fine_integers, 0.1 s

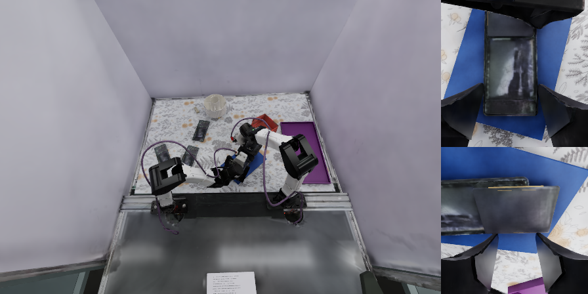R 264 -164 29, 12 10 -99, 81 -58 4, 51. L 189 -73 27, 66 -47 -59, -58 -81 -1, 76. Camera -179 -20 952, 49 4 -87, -3 -100 -6
26423,-16372,2905,-27529,-14138,-2389,5143,18911,-7295,2674,24546,-7898,12577,7610

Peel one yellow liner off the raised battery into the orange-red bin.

26061,-17094,2805,-28246,-12716,-2579,4452,18751,-7101,2398,24744,-8093,12334,5555
